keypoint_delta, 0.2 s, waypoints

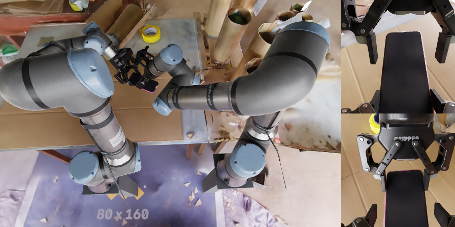R -156 779 593, -51 82 25, 44 -1 90, 87. L -192 810 613, 51 82 -25, -44 0 -90, 77. Camera 928, -1 89 45, 100 1 0

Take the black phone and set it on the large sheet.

R500498500498499496502500504 L500500500517500536482500464
